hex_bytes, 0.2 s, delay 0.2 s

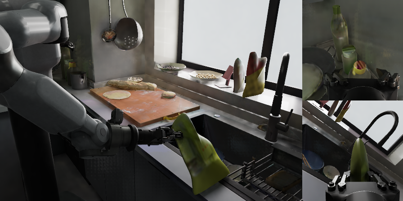R 99 404 728, 87 25 42, 48 -61 -63, 38. L -575 287 1711, -5 59 80, 100 0 6, 87. Camera 553, 0 35 94, 100 0 0

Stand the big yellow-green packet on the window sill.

83B89380E8387B4A28FFF7D383377C7E780780B059
